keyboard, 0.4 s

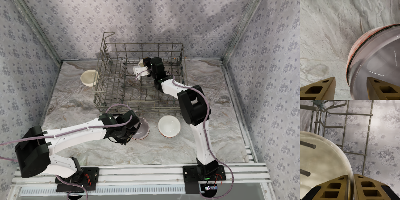R -31 746 713, -41 25 88, -13 -97 22, 6. L -103 826 285, 20 96 17, 65 -26 72, 34. Camera 902, -1 86 51, 100 1 0

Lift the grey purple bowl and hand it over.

R> z15 L> s1 x34
